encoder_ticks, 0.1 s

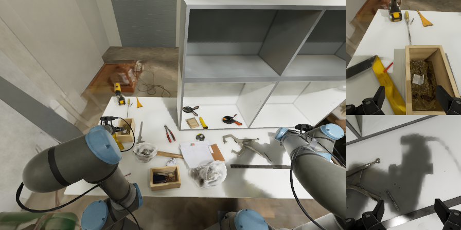R joints -123 -99 -111 -43 97 -18, 432 -748 160, 33 -8 -94, -24 -97 0, 88. L joints -57 -95 -139 3 74 19, 539 442 134, 68 8 -73, 13 -99 1, 88. Camera -88 1 966, 69 2 -73, 4 -100 1
643,916,789,1563,3147,1838,88,1399,969,466,2081,2889,2268,88

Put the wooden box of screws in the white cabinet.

643,916,789,1563,3147,1838,87,1390,931,480,2107,2895,2261,48
